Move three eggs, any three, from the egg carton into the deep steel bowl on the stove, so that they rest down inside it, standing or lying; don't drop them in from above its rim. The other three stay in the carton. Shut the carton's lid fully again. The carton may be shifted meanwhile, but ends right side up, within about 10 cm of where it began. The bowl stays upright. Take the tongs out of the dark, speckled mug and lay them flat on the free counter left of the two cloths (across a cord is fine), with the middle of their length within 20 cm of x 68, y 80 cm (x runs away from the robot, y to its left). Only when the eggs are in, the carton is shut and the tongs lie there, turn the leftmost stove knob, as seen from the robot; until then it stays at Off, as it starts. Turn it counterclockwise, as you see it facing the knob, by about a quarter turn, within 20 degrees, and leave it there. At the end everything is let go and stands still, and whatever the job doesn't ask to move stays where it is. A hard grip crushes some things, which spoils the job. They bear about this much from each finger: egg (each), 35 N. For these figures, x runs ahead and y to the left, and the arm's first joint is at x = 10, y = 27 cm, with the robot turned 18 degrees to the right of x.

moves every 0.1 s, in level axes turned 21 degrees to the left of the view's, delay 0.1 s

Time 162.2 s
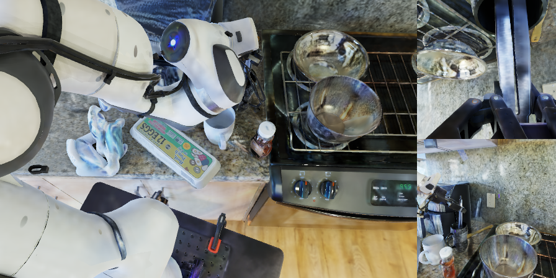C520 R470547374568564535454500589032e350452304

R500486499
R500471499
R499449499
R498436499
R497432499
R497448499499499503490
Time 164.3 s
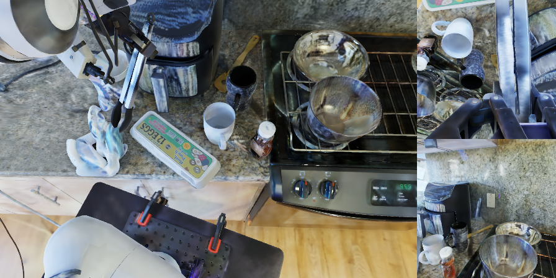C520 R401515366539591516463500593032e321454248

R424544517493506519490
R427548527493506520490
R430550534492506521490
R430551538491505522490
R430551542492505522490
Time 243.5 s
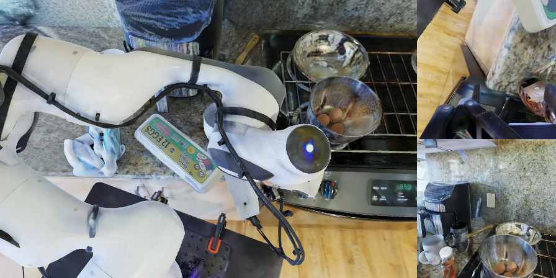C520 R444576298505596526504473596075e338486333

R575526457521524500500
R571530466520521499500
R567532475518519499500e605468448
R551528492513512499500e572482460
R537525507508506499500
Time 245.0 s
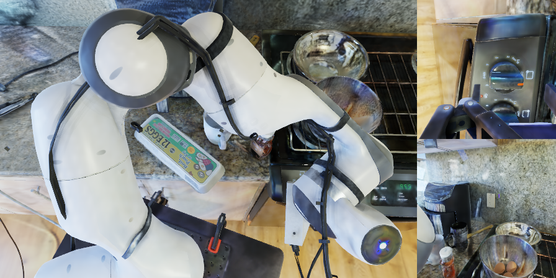C520 R474593282518587546534450580076e390471321

hold
hold
hold
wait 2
R504510501
R509519503
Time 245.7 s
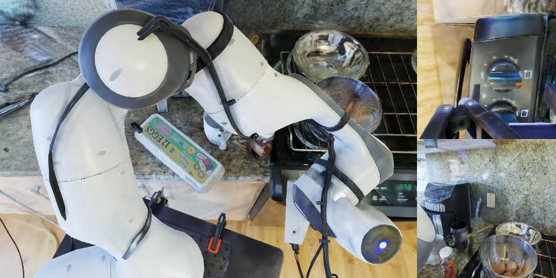C520 R475593282518586547534450579076e390471320

R512524506
R512525508
R510524508e511530519
R509524507498498498500e508536525
R506520502497498498500
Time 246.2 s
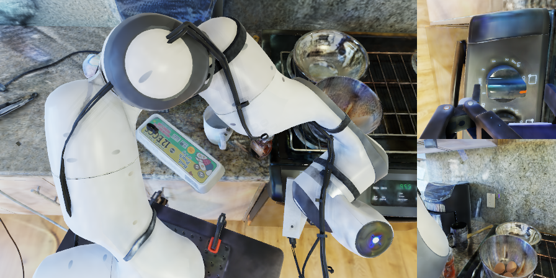C520 R477600286519585549536448577076e395473320

R503515499497497499500
R501509496497497500500
R501505496498497499500
R502503497499497499500
R501502498
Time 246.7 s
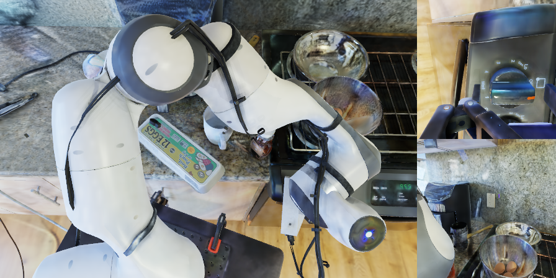C520 R478604287519586547536450578076e396478324

R501502497
R501501497
R501500497
R501498498
R501498499
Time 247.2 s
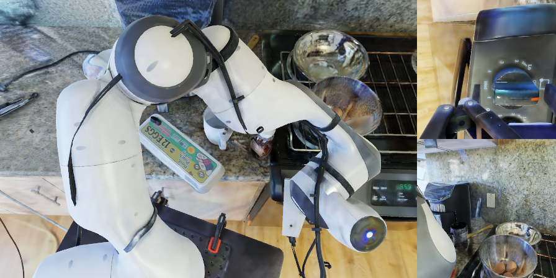C520 R478605287518587547534450580076e396481326

R500497501
R499498502
R499499502
R499499502
R499499502
R499499502
R499499502
R499499502
R499499502
R499499502
R499499502
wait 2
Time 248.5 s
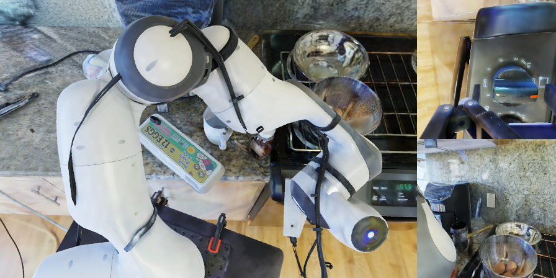C520 R479604286518587547533450580076e396482326

hold
R498500499
R498501498500501500460
R498501498499501500460
R499501498499500500460
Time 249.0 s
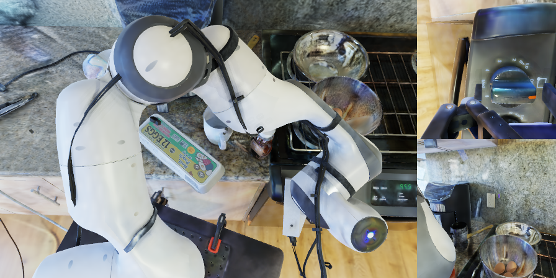C520 R479604287518586547534449579067e396481326

R500500499499500500465
R501500499499500500475
R501500499499500500477
R501500499499500500477
R501500499499500500477
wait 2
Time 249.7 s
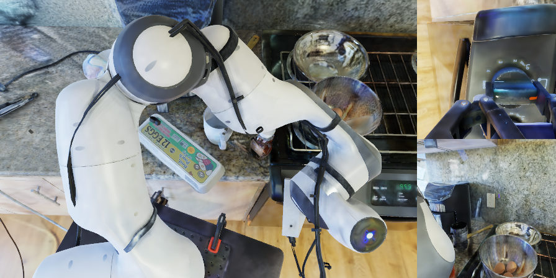C520 R478604287518586547534450579050e396481326

hold
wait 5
R501500499498492496490
R501500499496484492490
R501500499493469483490
R501500499491457477490e497522516
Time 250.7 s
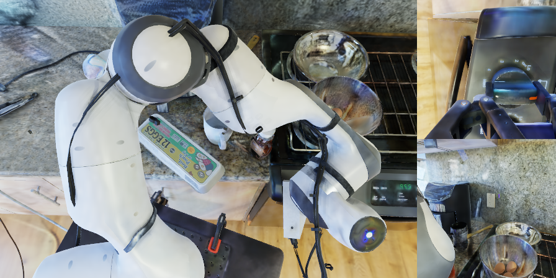C520 R478604287518586547525450583050e396481326

R501500499489448472490e496528520
R501500499488443470490
R501500500488440468490
R501500500488439467490
R501500500489441468490e495538522
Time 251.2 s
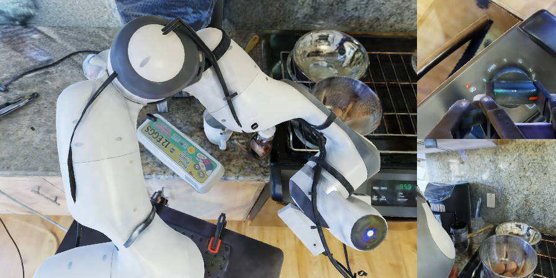C520 R478604287518587546454466582050e395486329

R501500500489444470490e494539522
R501500500491455475490
R501500500493464480490
R501500501496477487490
R501500501499487492490
